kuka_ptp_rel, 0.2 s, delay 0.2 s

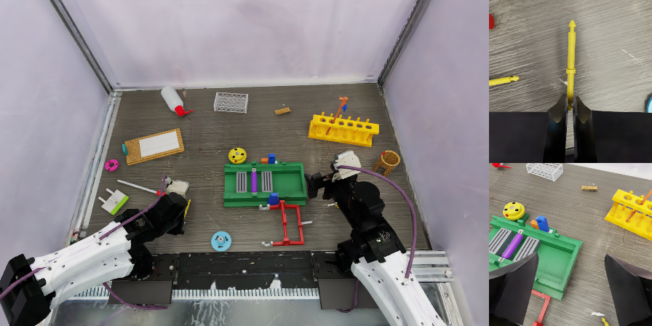R joints 20 14 20 -15 1 0, 225 -224 201, 93 34 -18, 34 -94 0, 79. L joints -48 43 19 -35 -18 -30, 139 203 40, 55 -15 -82, -24 -97 1, 6. Camera -171 -29 950, 50 2 -87, -1 -100 -3

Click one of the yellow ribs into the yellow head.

R: GRIP(79.1)
L: PTP_REL {A1 5.61, A2 8.25, A3 6.79, A4 -1.74, A5 6.03, A6 -1.79}
L: GRIP(0.0)
